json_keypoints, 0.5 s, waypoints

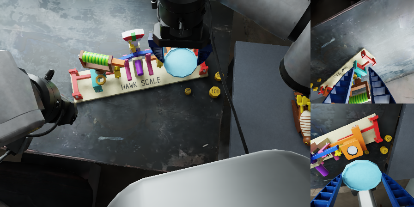R 422 -124 162, -17 -2 -99, -34 -94 8, 80. L 381 174 163, 26 -2 -97, 67 73 16, 31. Camera 126 7 869, 28 -7 -96, -23 -97 0
{"right": {"points": [441.6, -122.2, 280.7, 438.6, -77.8, 158.6, 404.6, -171.1, 166.1]}, "left": {"points": [350.3, 176.3, 279.4, 398.2, 192.0, 167.6, 364.4, 155.3, 159.4]}}

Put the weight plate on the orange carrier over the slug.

{"right": {"points": [433.9, -128.4, 259.5, 440.3, -99.6, 139.5, 410.4, -150.3, 140.1]}, "left": {"points": [350.3, 176.3, 279.3, 398.2, 192.1, 167.6, 364.5, 155.3, 159.3]}}
